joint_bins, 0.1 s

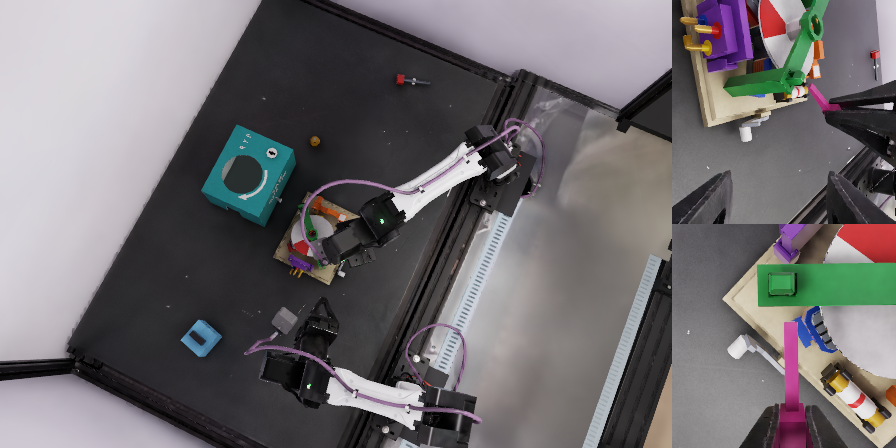R joints 57 116 100 -58 5 11, 263 68 118, 22 19 -96, 70 -72 2, 9. L joints 12 75 48 -51 56 6, 255 214 155, 28 -79 -54, -15 -59 79, 40. Camera 192 275 1369, 9 -20 -98, -90 -43 0

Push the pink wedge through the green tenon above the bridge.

128 128 128 128 128 128 0 129 128 126 129 129 131 119
